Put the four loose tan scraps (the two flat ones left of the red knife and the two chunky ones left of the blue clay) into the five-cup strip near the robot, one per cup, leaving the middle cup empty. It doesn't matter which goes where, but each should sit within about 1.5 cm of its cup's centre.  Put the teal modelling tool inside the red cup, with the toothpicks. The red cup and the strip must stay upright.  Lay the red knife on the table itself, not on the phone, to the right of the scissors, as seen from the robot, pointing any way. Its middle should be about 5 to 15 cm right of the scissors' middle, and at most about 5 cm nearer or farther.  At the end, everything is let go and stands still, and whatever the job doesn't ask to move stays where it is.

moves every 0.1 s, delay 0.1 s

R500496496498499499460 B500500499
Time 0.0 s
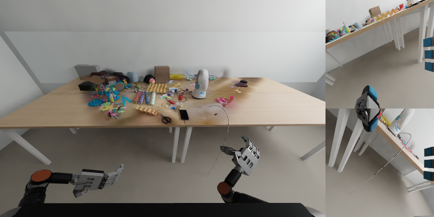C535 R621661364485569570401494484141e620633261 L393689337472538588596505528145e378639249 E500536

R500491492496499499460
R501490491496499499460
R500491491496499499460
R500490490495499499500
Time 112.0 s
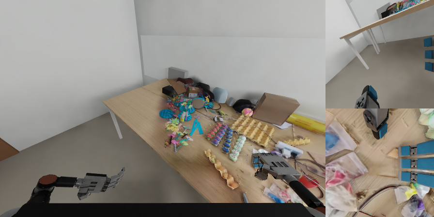C536 R653676328509599488438496422048e680601223 L395704337472538588596505528145e381642250 E500536

R506500493499487499500
R505500495500493498500
R504501495
R500495497
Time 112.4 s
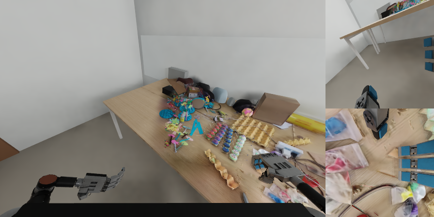C536 R655676325511599489449496414048e684593225 L395704337472538588596505528145e381642250 E500536

R500489501
R500492502
R500492500
R500488499
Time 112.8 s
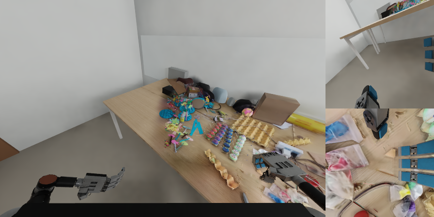C536 R655673325512599488449496414048e685590225 L395704337472538588596505528145e381642250 E500536

R500490500
R500491500
R500489500
R500491500500500500483
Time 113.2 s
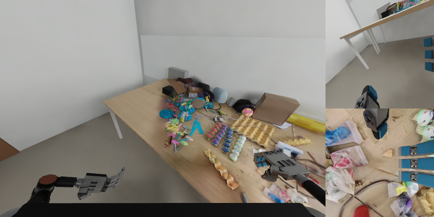C536 R655668325512599488449496414048e686587224 L395704337472538588596505528145e381642250 E500536

R500493500500500500483
R500496500500500500505
hold
hold
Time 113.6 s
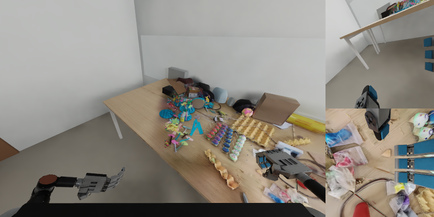C536 R655666325512599488449496414029e687586224 L395704337472538588596505528145e381642250 E500536

hold
R500499501501501501500e500501500
R498496506503503503500e499505502
R495494513505505504500e497510504
R494490520508508506500e496515506
R494488523510511509500e494519509
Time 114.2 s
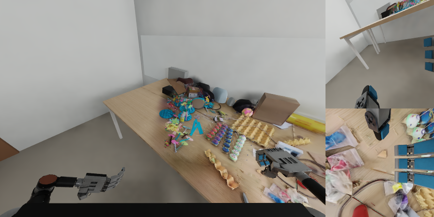C536 R654663329506600494444498417029e686588225 L395704337472538588596505528145e381642250 E500536

R496487524510513509500e493521511
R499489525509516509500e491523515
R501492523509518510500e490525518
R503496520507519509500e488525521
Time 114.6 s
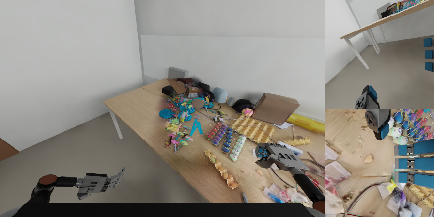C536 R653658339493599509427501432029e682598231 L395704337472538588596505528145e381642250 E500536

R506501516505520507500e487524525
R506506511503521506500e485523528
R505511505499520505500e484521530
R504514500496519503500e484518531
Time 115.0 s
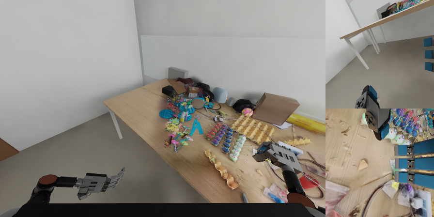C535 R657660345488598517409496458030e677608242 L395704337472538588596505528145e381642250 E500536

R502515496495518500500e483516532
R499514492494516498500e482513532
R498511489492514497500e483509531
R498508487491513496500e484506529
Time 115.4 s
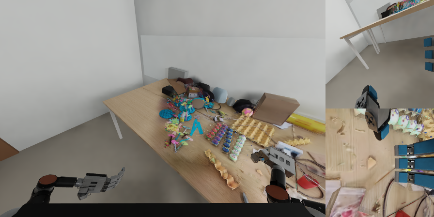C535 R658667341493599510401495485030e669614255 L395704337472538588596505528145e381642250 E500536

R498505487492511495500e485504527
R498502487493509494500e487502523
R499499489494507495500e489501518
R499498493496505496500e492500513
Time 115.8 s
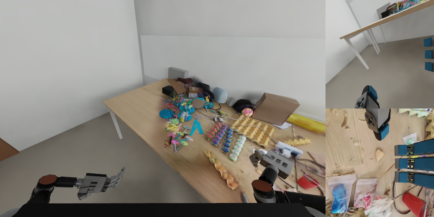C535 R658669335502600498400502501030e664616265 L395704337472538588596505528145e381642250 E500536

R499499496498503497500e495500508
Re498500503
hold
hold
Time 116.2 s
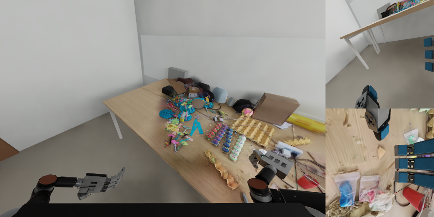C535 R658669333505600495400505505030e661616268 L395704337472538588596505528145e381642250 E500536

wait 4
R502503498499499499500
R503507497498499498500
R503508497498500498500
R502507497498500498500
R501506497
